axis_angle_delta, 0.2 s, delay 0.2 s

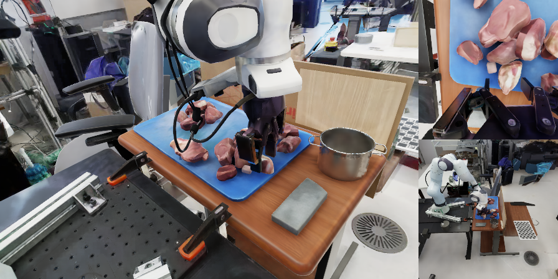R 499 -98 36, 0 -1 -100, 99 16 0, 58. Camera 169 -349 358, 52 66 -54, 73 -67 -11

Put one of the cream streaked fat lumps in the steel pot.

position: 0.6 0.0 -0.8; rotation: 0.98 0.02 0.17 0.9; gripper: 5.8
